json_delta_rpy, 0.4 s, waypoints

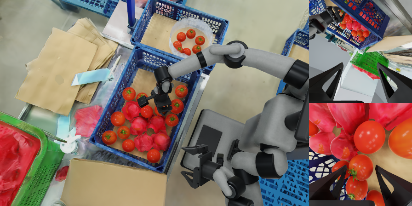R 449 64 288, -16 33 -93, 64 -68 -35, 77. L 279 266 552, 78 1 -63, -35 83 -43, 89. Camera 366 327 1448, 10 -23 -97, -92 -40 0

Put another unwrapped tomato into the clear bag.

{"right": {"position": {"x": -3.7, "y": 2.9, "z": -12.7}, "rotation": {"roll": 0.4, "pitch": 0.3, "yaw": -0.1}, "grip": 0.86}}
